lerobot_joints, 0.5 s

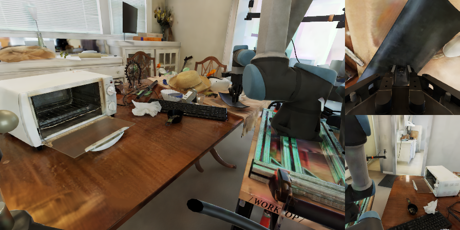R joints -260 -70 133 -151 -95 -45, 183 -390 47, -9 1 -100, -57 -82 4, 21. Camera 287 674 374, 23 -88 -41, -96 -28 4
{"j1.pos": -260.1, "j2.pos": -70.4, "j3.pos": 133.2, "j4.pos": -151.3, "j5.pos": -94.8, "j6.pos": -45.1, "grip.pos": 25}

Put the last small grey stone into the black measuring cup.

{"j1.pos": -260.2, "j2.pos": -70.3, "j3.pos": 133.5, "j4.pos": -151.5, "j5.pos": -94.7, "j6.pos": -45.2, "grip.pos": 0}
